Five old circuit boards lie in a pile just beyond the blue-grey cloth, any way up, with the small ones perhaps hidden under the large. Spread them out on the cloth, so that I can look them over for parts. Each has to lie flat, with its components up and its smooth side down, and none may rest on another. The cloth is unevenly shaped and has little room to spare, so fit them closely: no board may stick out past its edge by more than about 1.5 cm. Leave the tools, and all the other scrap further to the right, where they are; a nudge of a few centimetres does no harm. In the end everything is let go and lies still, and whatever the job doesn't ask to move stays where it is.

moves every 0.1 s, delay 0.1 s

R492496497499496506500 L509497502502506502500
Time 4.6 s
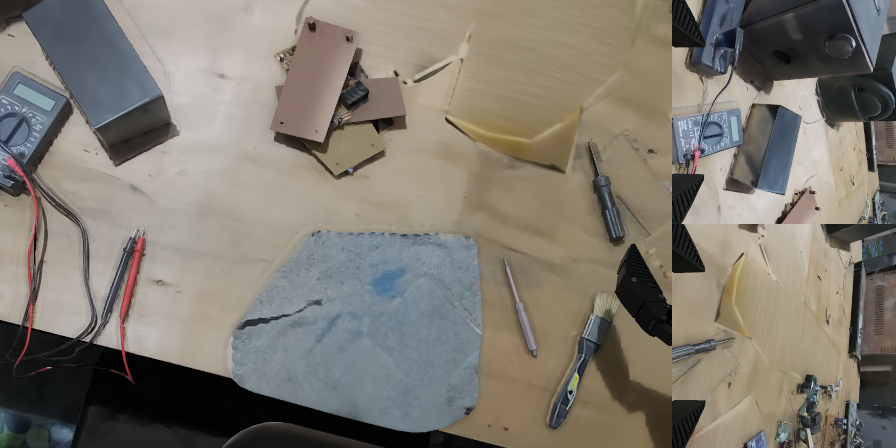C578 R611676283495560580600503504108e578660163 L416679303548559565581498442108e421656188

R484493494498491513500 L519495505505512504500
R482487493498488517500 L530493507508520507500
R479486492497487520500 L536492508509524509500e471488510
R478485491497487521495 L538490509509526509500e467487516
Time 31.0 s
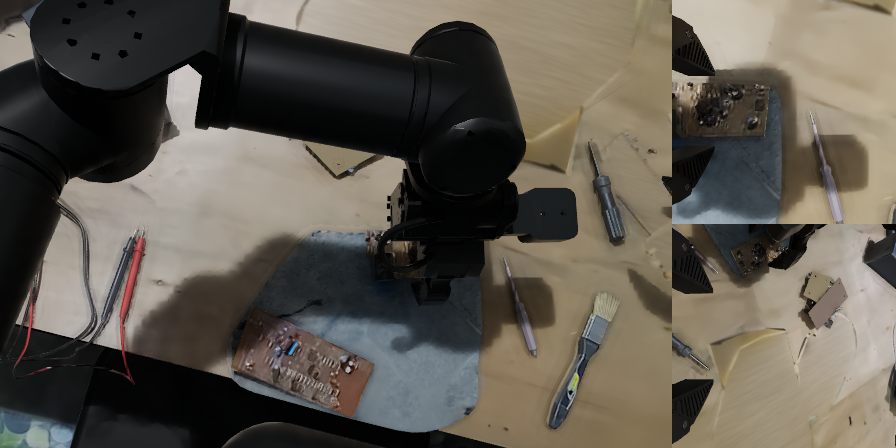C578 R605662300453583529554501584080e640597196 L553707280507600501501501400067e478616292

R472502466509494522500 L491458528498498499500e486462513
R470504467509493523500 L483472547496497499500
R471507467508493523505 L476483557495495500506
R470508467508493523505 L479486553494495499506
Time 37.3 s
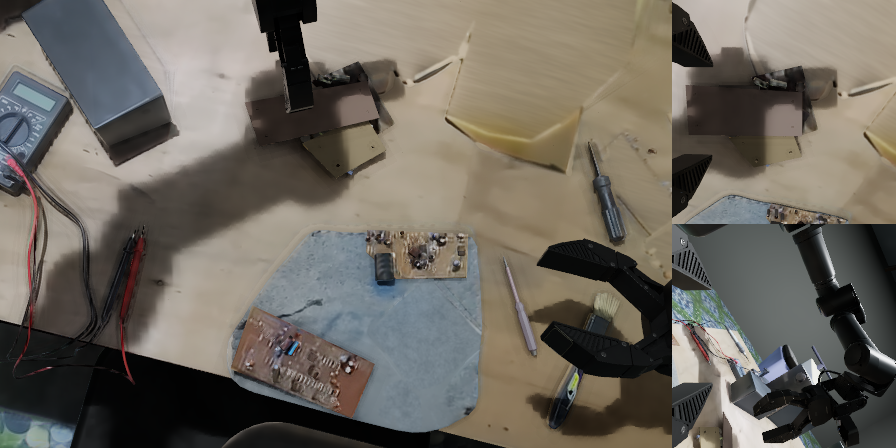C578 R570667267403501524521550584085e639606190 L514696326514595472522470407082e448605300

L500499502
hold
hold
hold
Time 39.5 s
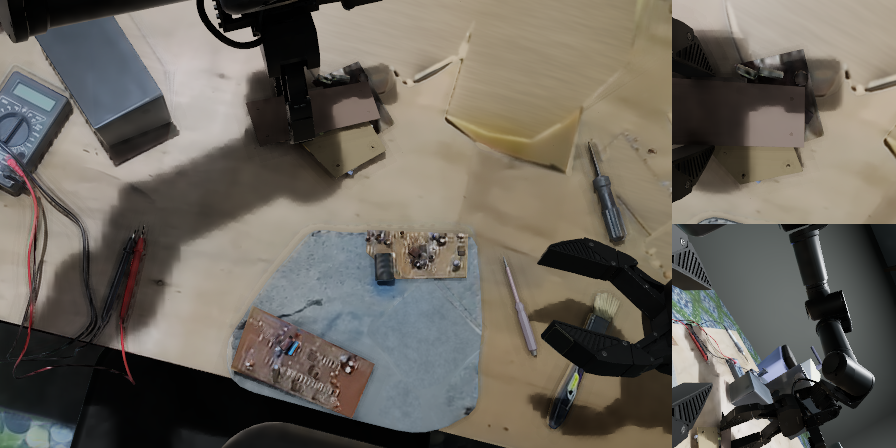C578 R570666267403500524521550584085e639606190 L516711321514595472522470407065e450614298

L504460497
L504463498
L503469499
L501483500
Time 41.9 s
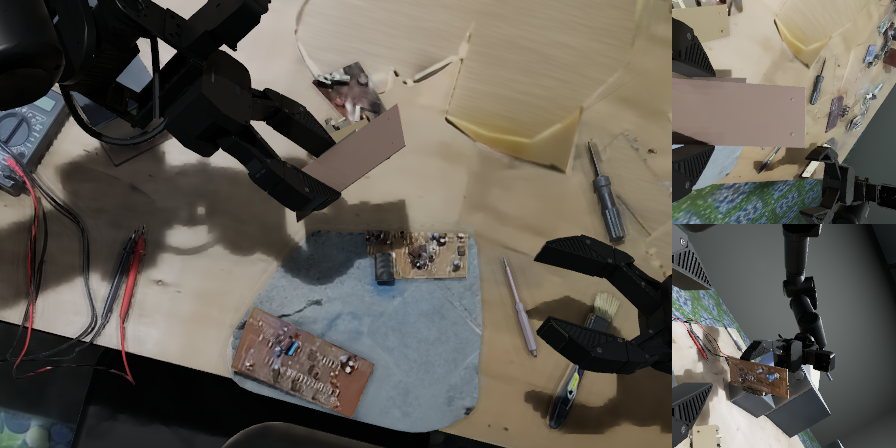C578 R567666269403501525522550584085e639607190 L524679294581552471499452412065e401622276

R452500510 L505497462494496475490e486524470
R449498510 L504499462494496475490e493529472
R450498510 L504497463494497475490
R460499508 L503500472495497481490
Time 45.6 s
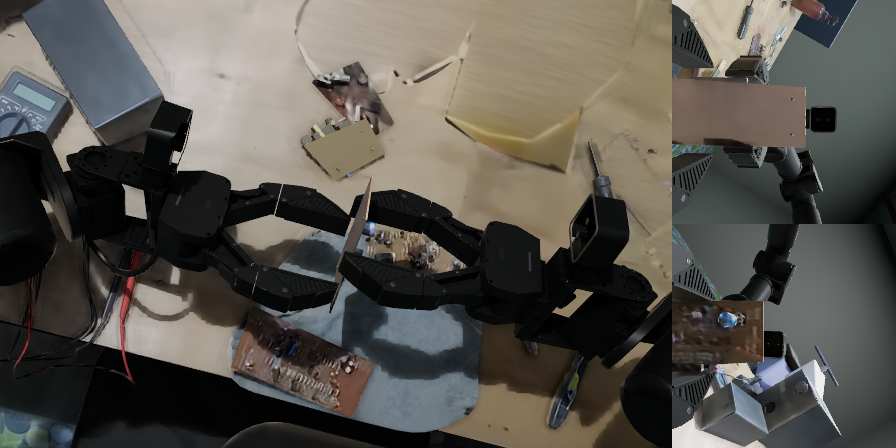C578 R523666279403502524522549585064e634622205 L528675273597499475478450416080e398637261

hold
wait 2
L484500504
L468500508
R512502496500499496490 L454496518502499502500
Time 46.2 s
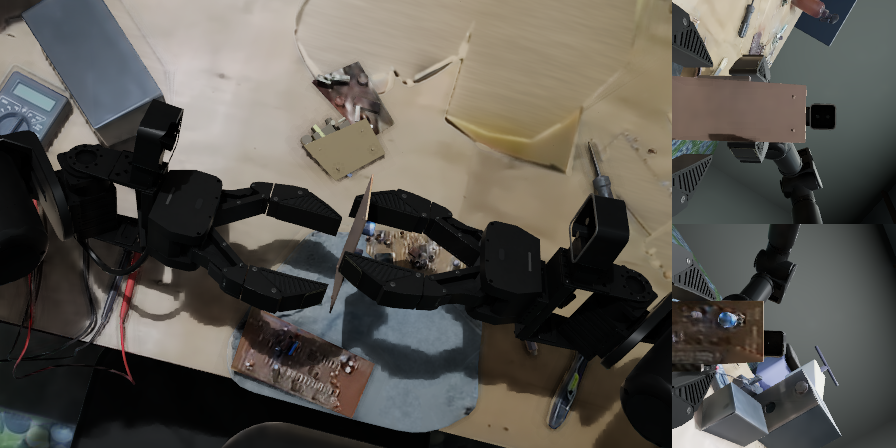C578 R523666279403502524522549585064e634621204 L524674273597499475478450417081e396635260

R524505492501497492490 L447491523504498503500
R524510491502494483490 L451478531509497505500
R517515491503491475490 L459469535513497507500
R514512493505490473490 L460474541517496509500
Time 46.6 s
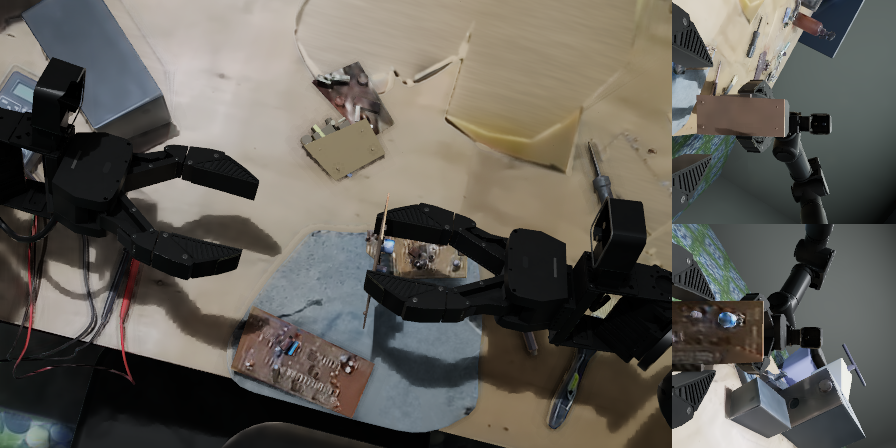C578 R530671275403519517524544586064e637615202 L503670283597507478483455412081e387621256

R514512494505490473490 L458486544518496510500
R513513493505490473490 L456499545518496511500
R512513493505490473490 L456506547519495511500
R512514493504490474490 L456512546518495511500
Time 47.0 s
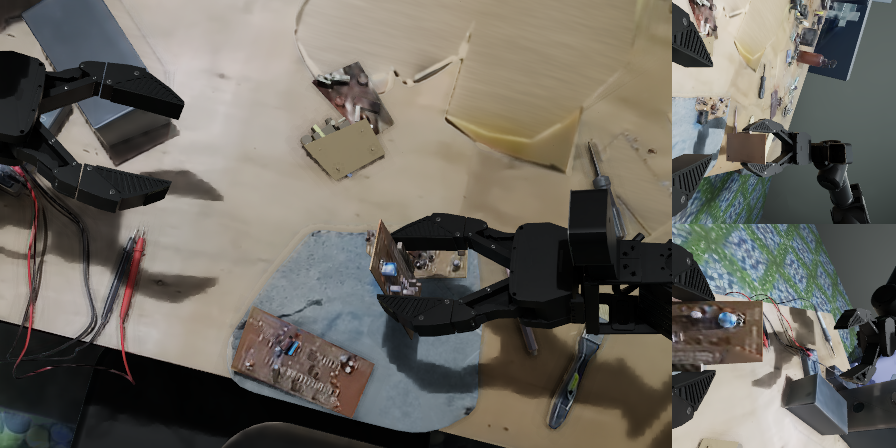C578 R536679271417555505526530592064e638608203 L486667299596526487493476403081e382609253

R510514493504489474490 L456513546518496511500
R510516493505489473490 L464510538515496509500
R509516492505489474490e490512535 L473506530511497506500
R509518491504489474490e485516542 L486503516506498503500
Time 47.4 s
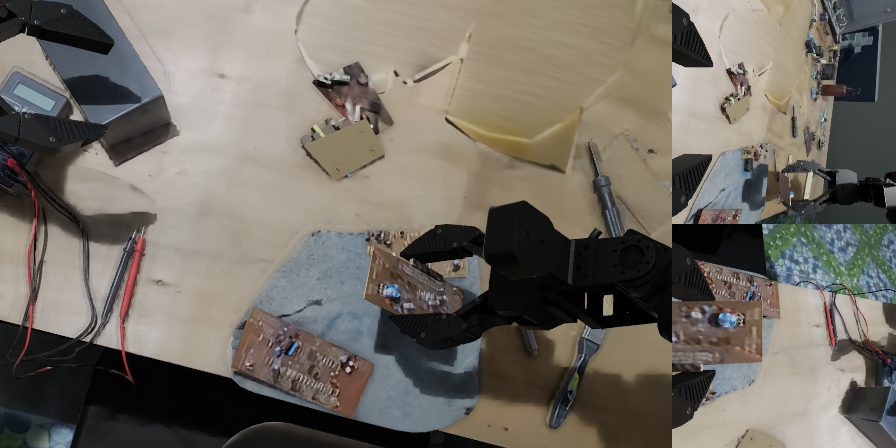C578 R542687267444583499521515597064e636609213 L470672314591541499500496400081e381606252

R508519491503489474490 L496499507
R508520490503488474490 L501498502
R509522490504488474490 L501498501
R507528490503490477490 L501498501
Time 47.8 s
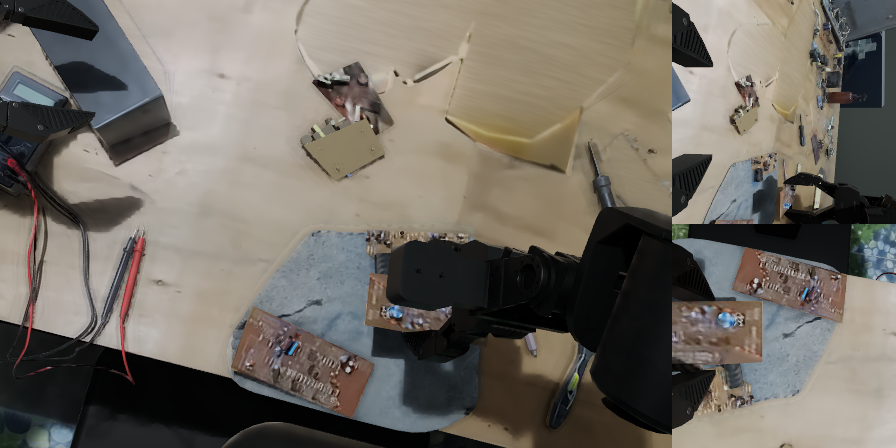C578 R548696264481598498511504599064e627614232 L468673317590543501501500400081e381606252

R504534491502491481490 L501498501
R507534498500496488490 L501498501
R505533500499499495490 L501498501
R503524499e497494505
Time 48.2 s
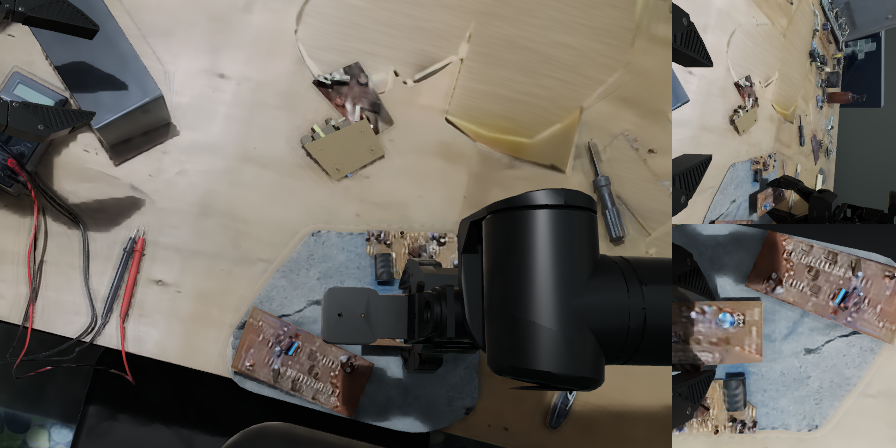C578 R549708262501600500502500600064e614615249 L468673317590543501501500400081e381606252

R502517496e497490507
R504507501
R503503501
R501501501500500500514
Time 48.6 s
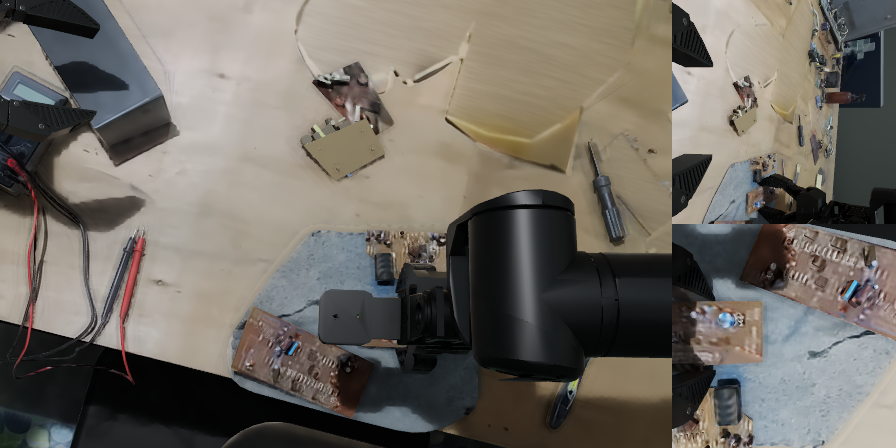C578 R550714261502600499502501600064e613613250 L468672317591542501501500400081e381606252

R501500500500500500511
R501500500500500500510
hold
hold
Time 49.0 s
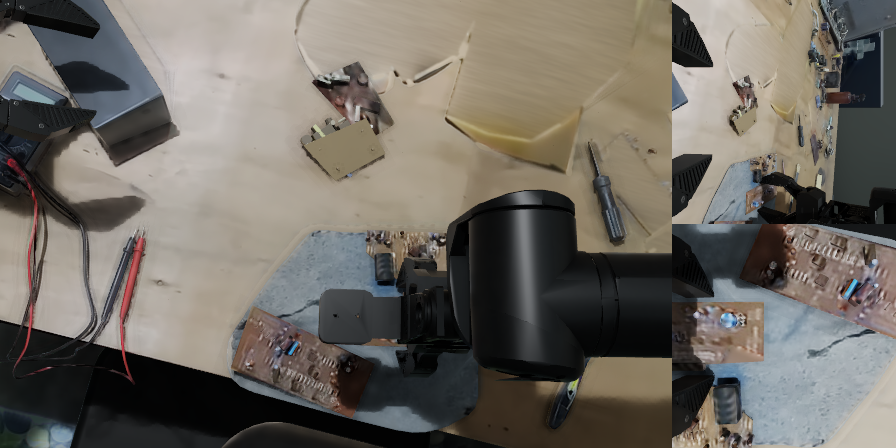C578 R549714262502600500502500600073e613613250 L468672317591542501501500400081e381606252

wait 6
R500490500 L505496489499503495500
R500480500 L511491478498506490500
R499464505 L517492465497509485510
R498454507502499500500e501468508 L519491458497511482510
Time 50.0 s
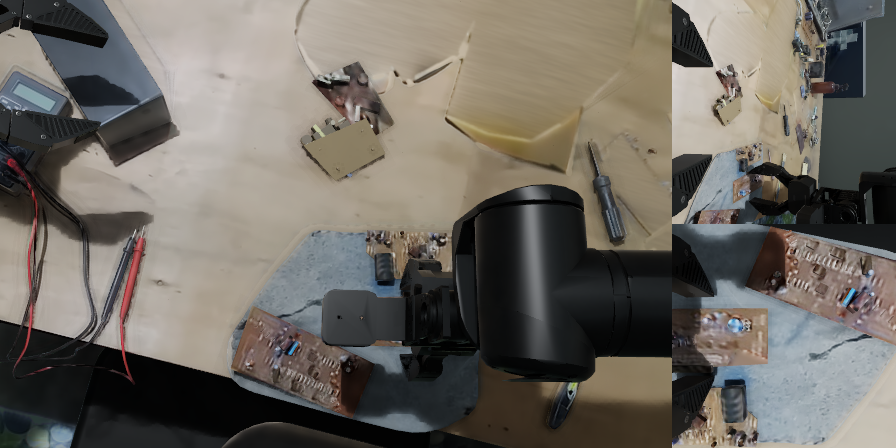C578 R550709260502600498502502600074e614610251 L472669312594533496495500400082e382608253

R490460528506493501500e495456514 L520496455496511482515
R485469546508487501500 L520500456496511482510
R484480552509484500500 L516503464497509485509
R484488553510483500500 L512505472497506489506
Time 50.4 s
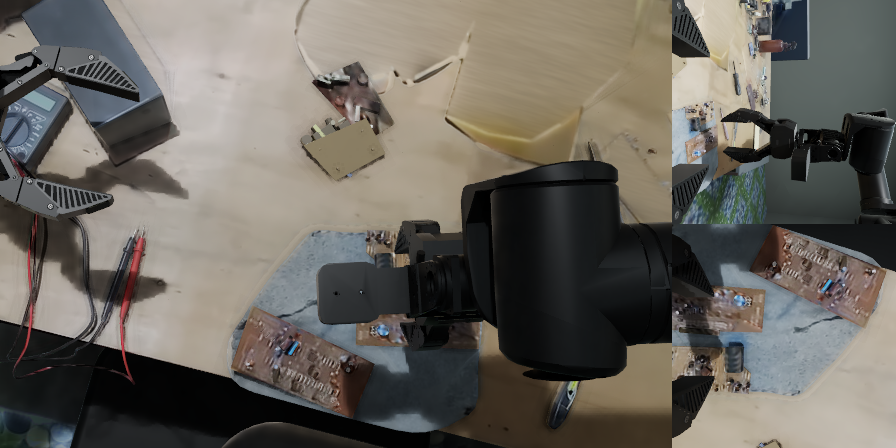C578 R545695272500600505490495599074e611596255 L480665295598507480479500402097e385617255

R485496553509483499505 L505504486498503495500
R486500554509484499505 L501503494
R486505554509485499506 L499502500
R486509552508485499500
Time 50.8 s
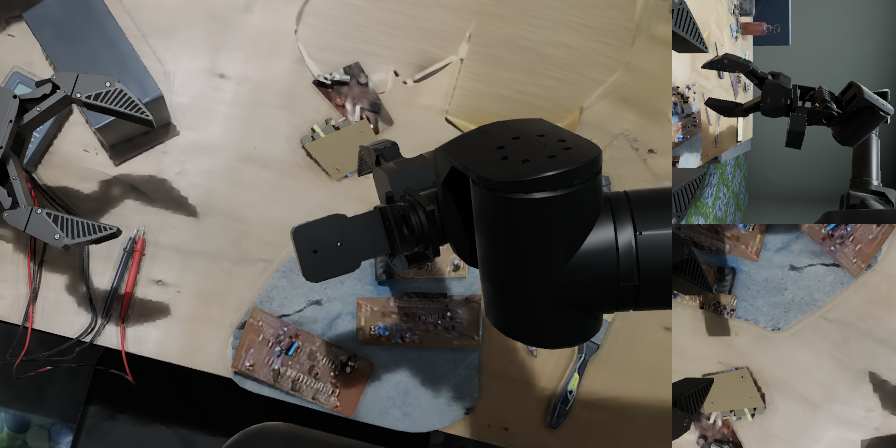C578 R537693293496598518466482592078e605585259 L483666289597500475475500403101e387622256

R489510541506488499500
R493508532505491500500e494507505
R496504516502496500500e499508502
R500503504
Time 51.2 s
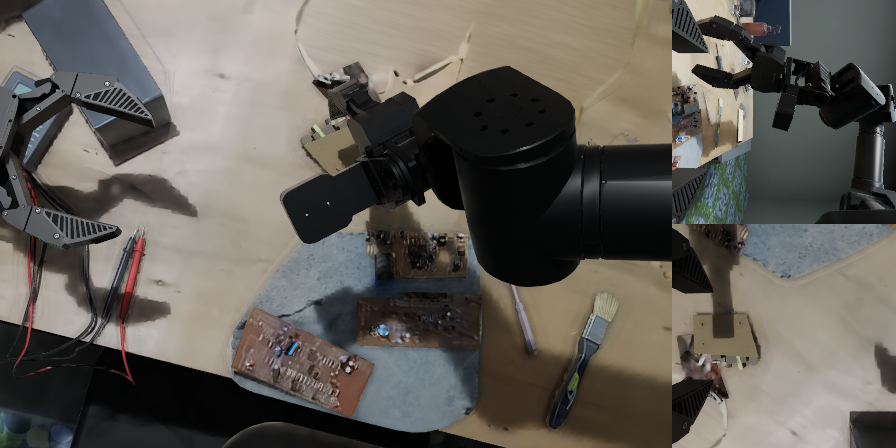C578 R532696309492596525451474584080e601584262 L482666290597500475475500403101e387622256

hold
hold
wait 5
R499513503
R497526506501500500500
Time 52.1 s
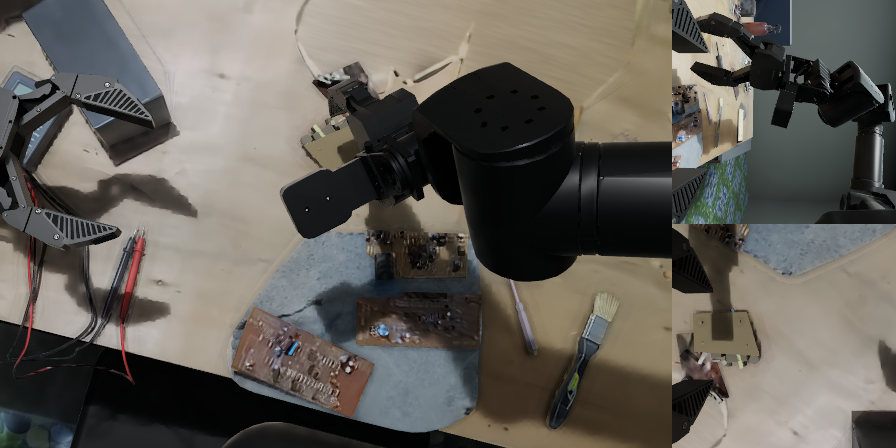C578 R532697310492596525452474584080e600586262 L482666290597500475475500403101e387622256

R497533506
R498534505
R499528506
R500522504
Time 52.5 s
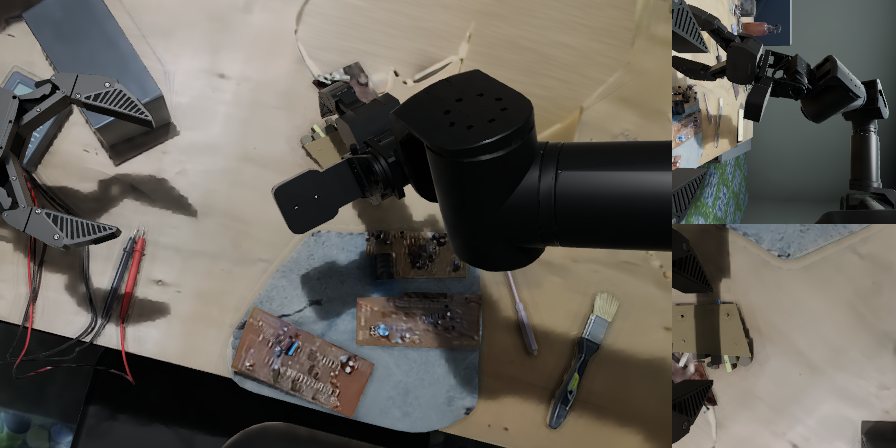C578 R530708313492596526452474584080e597593264 L482666290597500475475500403101e387622256

R500513502e500516500
R500507501e502512498
R499502500500500500460
R500500501500500500460
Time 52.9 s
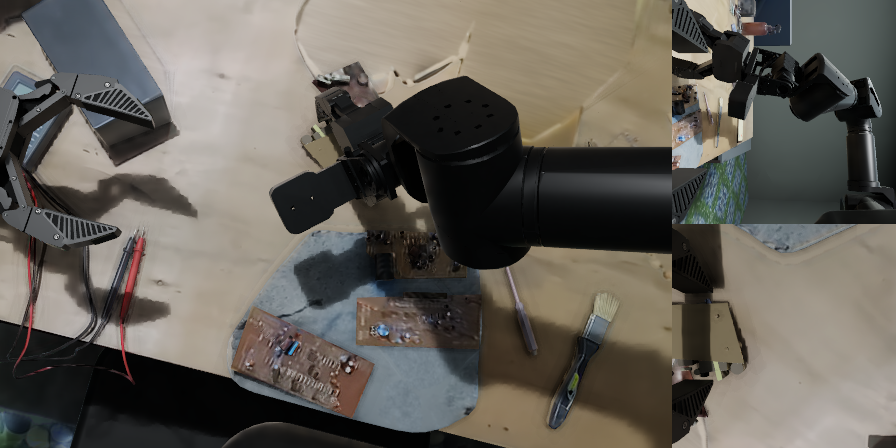C578 R530713313493596525452474584077e596598264 L482666290597500475475500403101e387622256

R500500500500500500460
R501500499500500500460
R501499500500500500460
R500498500500500500460
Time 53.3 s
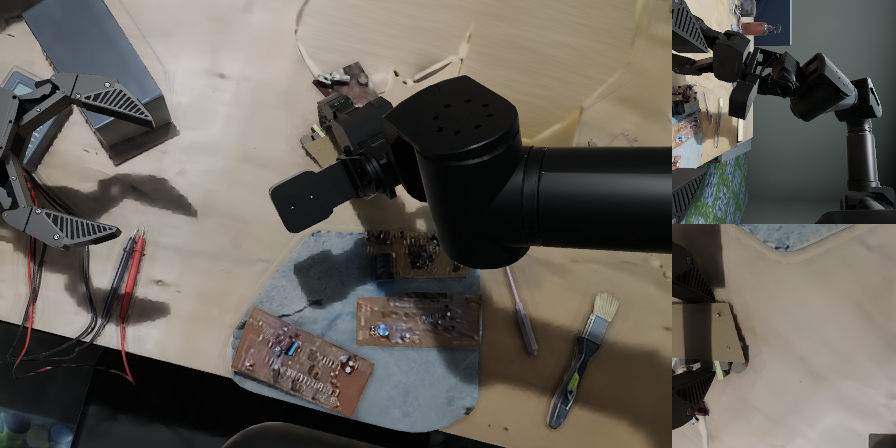C578 R530712313493596526452474584065e596598264 L482666290597500475475500403101e387622256

R501490500
R501481500
R500468499
R500461496
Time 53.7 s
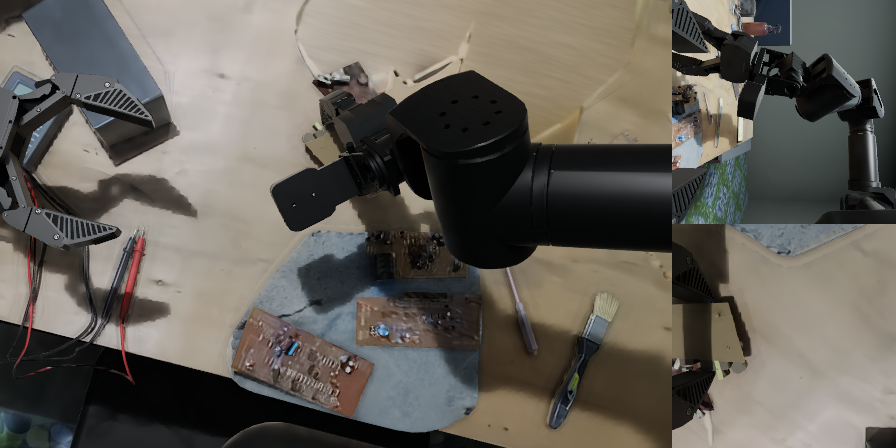C578 R531708313493597525452475584065e597595264 L482666290597500475475500403101e387622256

R499463497e512484493
R500470498e510489494
R499484499
R499493501
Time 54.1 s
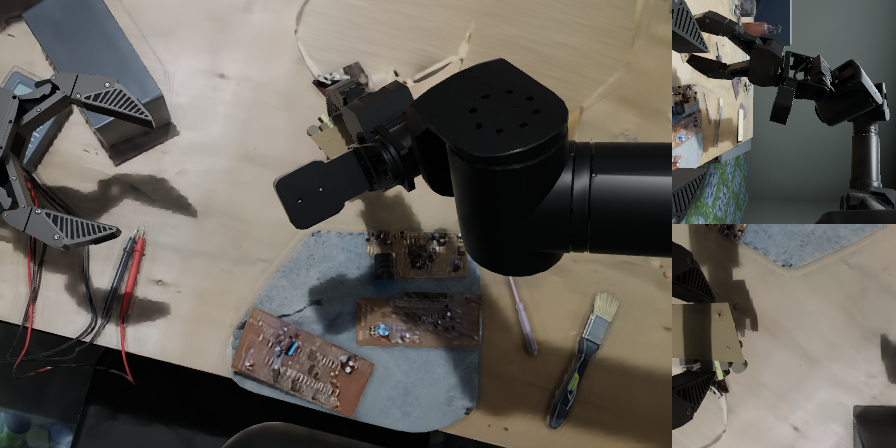C578 R531696311493596525452474584065e601590262 L482666290597500475475500403101e387622256

hold
hold
R498491493502499508490
R496482487504497516490
R497476482505496523490
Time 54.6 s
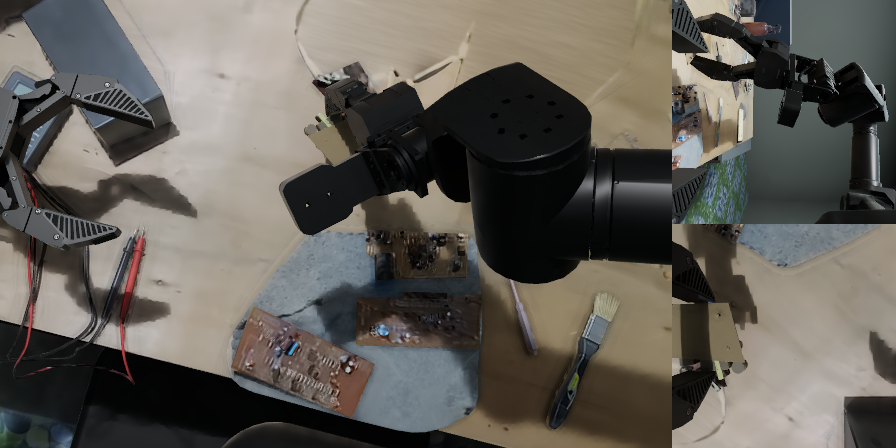C578 R529693310485595527453469582065e607589258 L482666290597500475475500403101e387622256

R496473480506496526490
R499475477506497527490
R498478475505496527490e542523439
R499482476505497527490e532526443
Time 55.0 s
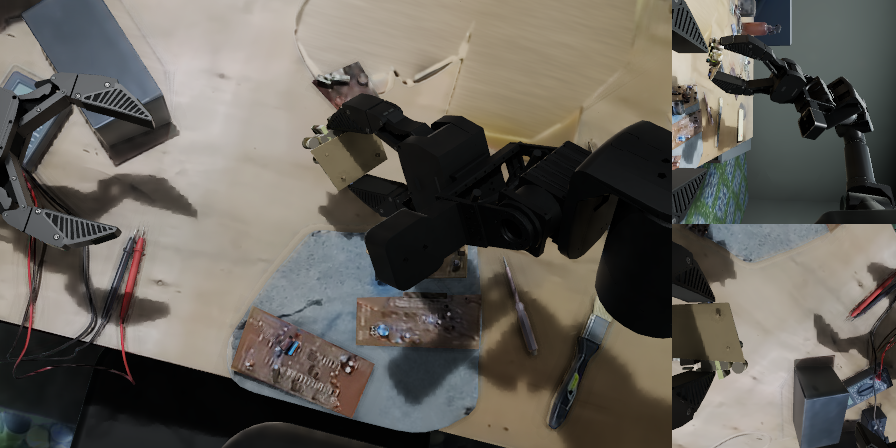C578 R526681302450580533463446575065e626593239 L482666290597500475475500403101e387622256

R498483478505497528490
R499485478505497527490 L512500497494500501500
R501489478504497526490 L525500493488500503500
R499491476504496527490 L540498488482500504500
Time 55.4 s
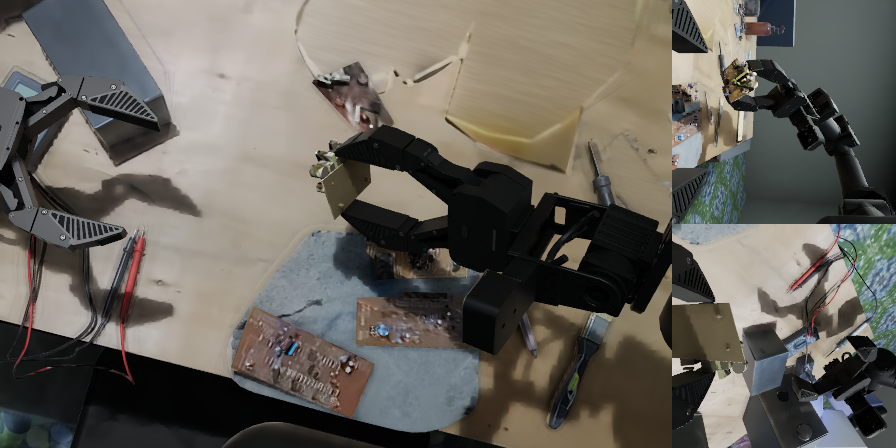C578 R524672293421550534484428568065e635602222 L485667289597500476476494403101e387622256

R499492477505496527490 L547496487480501505500
R498494476504496526490 L549496485479501505500
R497493476504495525490e488534509 L549495486479501505500
R497495481503496520490e488531508 L539496487483501504500
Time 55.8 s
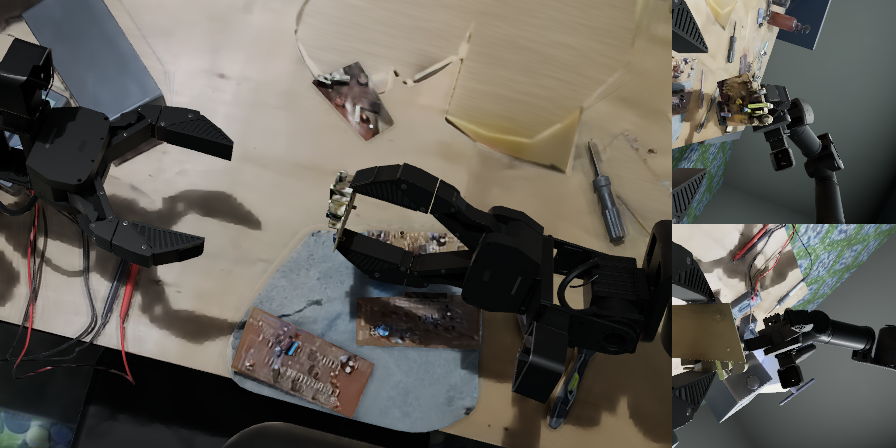C578 R523665284406512531510422562065e633611222 L503668285597501477478464409101e388623258

R498497487502498516490 L530495490488501502500
R498499493501499508490 L515498495494501501500e503508499
R498502498 L505498498e501505498
hold
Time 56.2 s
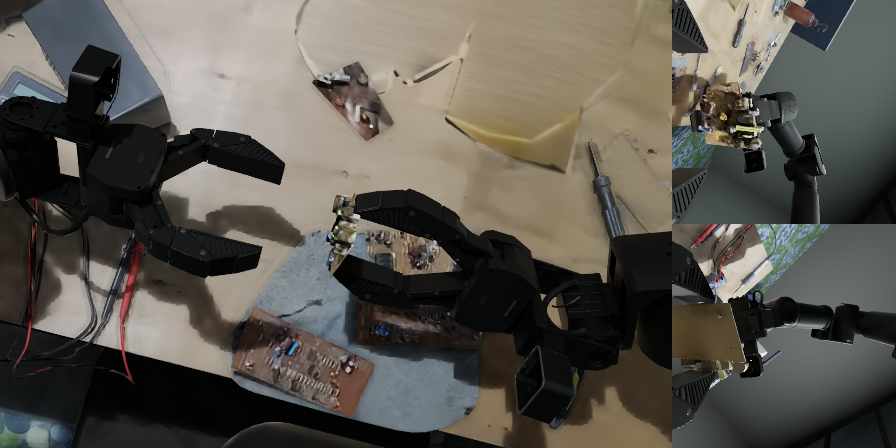C578 R522664279404494529523423560065e630619224 L513667282597500475479450416101e390627259

hold
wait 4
L513499495500499500500
L527499490499498500500
L532498487
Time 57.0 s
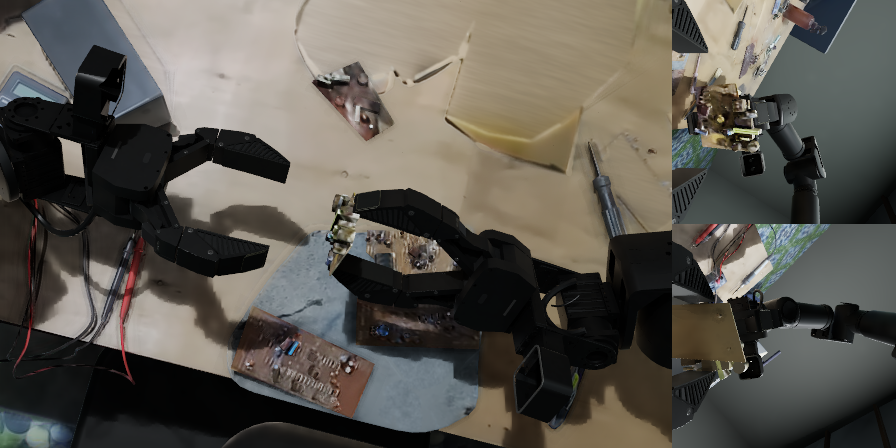C578 R522664279404494529523423560065e630619224 L517666281597500477480450416101e391628259

L530500488
L523500492
L517499495
L508499498500500500460
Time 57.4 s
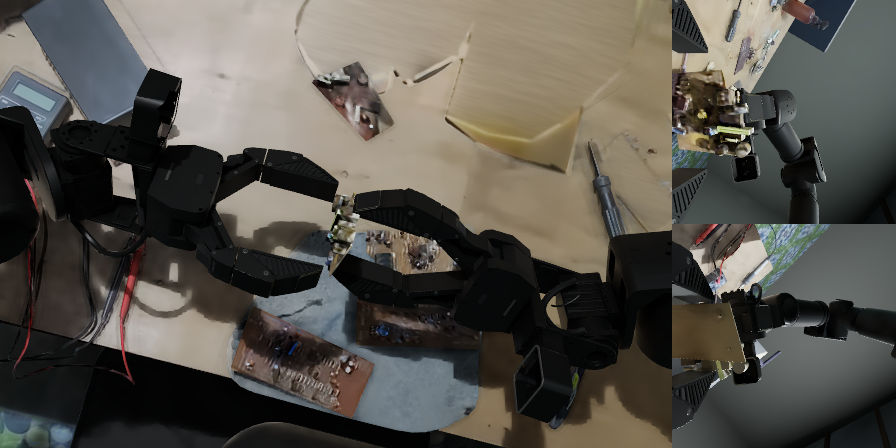C578 R522664279404494529523423560065e630619224 L527666278597500477480449416101e395633261

L503499499500500500460
L501500500500500500460
L500501500500500500460
L500501500500500500460
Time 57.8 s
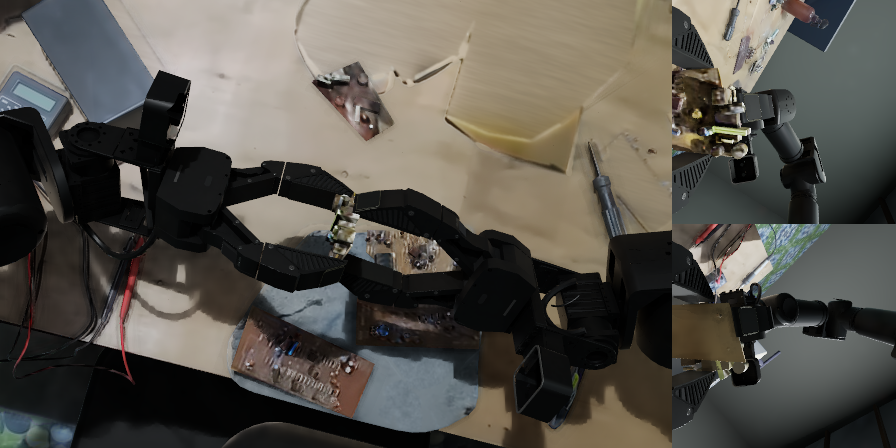C578 R522664279404494529523423560065e630619224 L528666277597500477480449416078e396634261

L500500500500500500460
L500500500500500500460
hold
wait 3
R501500500500500500518
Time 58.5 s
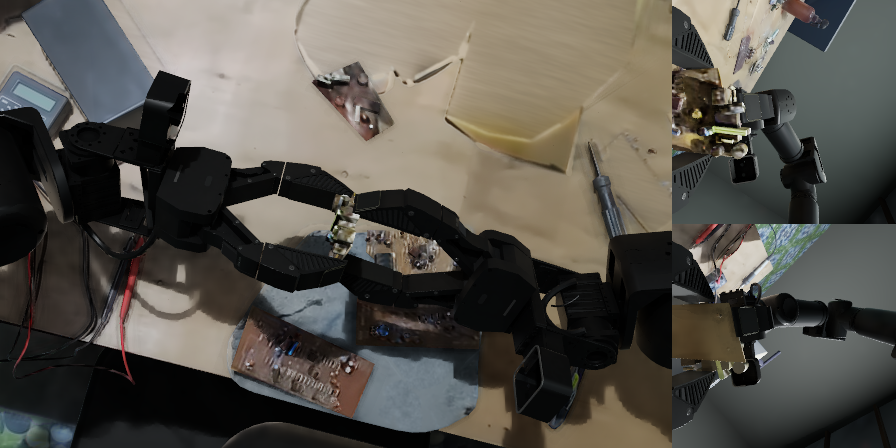C578 R522664279404494529523423560065e630619224 L528666277597500477480449416078e396634261

R501500500500500500518
R500500500500500500516
R500500500500500500508
hold
